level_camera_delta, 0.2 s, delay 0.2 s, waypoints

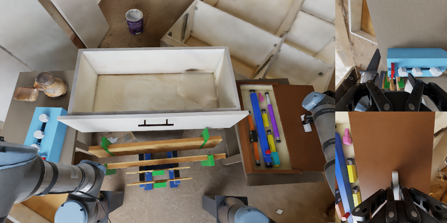R 759 850 281, 0 100 -1, 100 0 -3, 17. L -666 781 91, 50 87 -1, 2 0 100, 87. Camera 1476, 2 93 37, 100 -2 0

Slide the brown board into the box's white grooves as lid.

R468501500500500500483 L500500500500500499501
